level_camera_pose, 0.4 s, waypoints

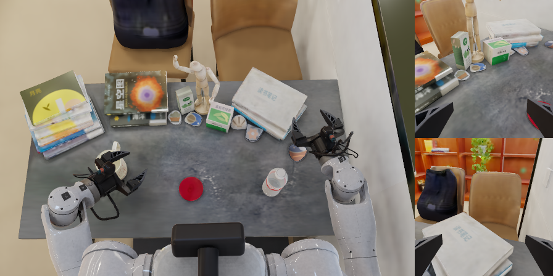R 301 1092 458, -26 26 93, 96 -1 27, 89. L -246 1122 321, 61 49 62, 72 -2 -69, 90. Camera 1305, -2 94 34, 100 2 0
R575773364474526593596499527089 L439781330561549562572498431090

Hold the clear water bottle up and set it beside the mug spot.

L457783328571546553561498420090
